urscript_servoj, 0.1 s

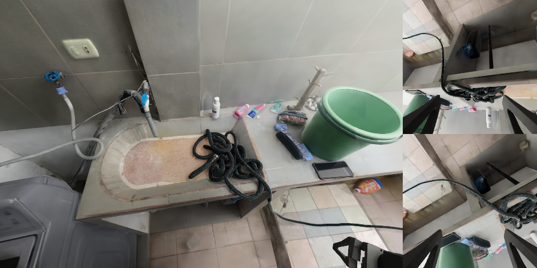R joints 31 140 -18 -107 2 41 -22, 531 -331 236, 27 3 -96, 52 84 17, 80. L joints 95 -38 -94 125 -67 -58 44, 517 84 180, 35 -32 -88, 45 88 -14, 80. Torso joints 12. Base. Camera 611 71 781, 58 -10 -81, -17 -99 0
servoj([0.5444, 2.4502, -0.3101, -1.8655, 0.0358, 0.7150, -0.3897]) # right
rq_move(52) # right
servoj([1.6545, -0.6682, -1.6401, 2.1806, -1.1714, -1.0060, 0.7699]) # left
rq_move(52) # left
set_torso([0.012])
set_base([0.000, 0.000, 0.0000])

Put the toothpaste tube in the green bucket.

servoj([0.5624, 2.5181, -0.3108, -1.8580, 0.0462, 0.7519, -0.3924]) # right
rq_move(53) # right
servoj([1.7525, -0.6504, -1.6825, 2.2203, -1.1885, -0.9856, 0.8521]) # left
rq_move(53) # left
set_base([0.000, 0.000, -0.0003])
